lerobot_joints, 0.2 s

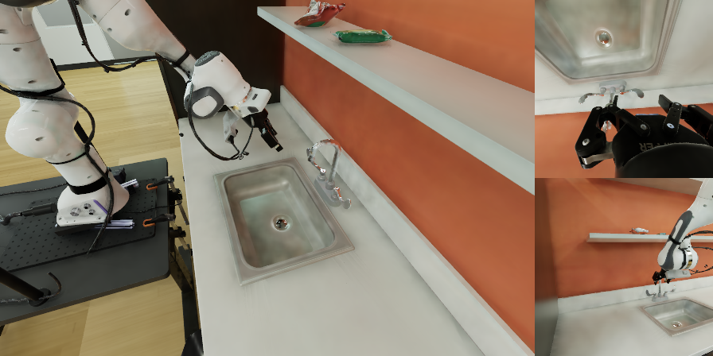R joints 1 10 -7 -139 6 183 -7, 620 -78 300, 55 -7 -83, 13 99 0, 87. Camera 383 -715 778, 21 69 -69, 95 -31 -1
{"j1.pos": 0.9, "j2.pos": 9.7, "j3.pos": -7.1, "j4.pos": -139.2, "j5.pos": 5.6, "j6.pos": 182.5, "j7.pos": -6.6, "grip.pos": 100}

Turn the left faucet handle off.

{"j1.pos": 1.7, "j2.pos": 8.5, "j3.pos": -8.2, "j4.pos": -140.2, "j5.pos": 4.6, "j6.pos": 182.1, "j7.pos": -6.0, "grip.pos": 100}
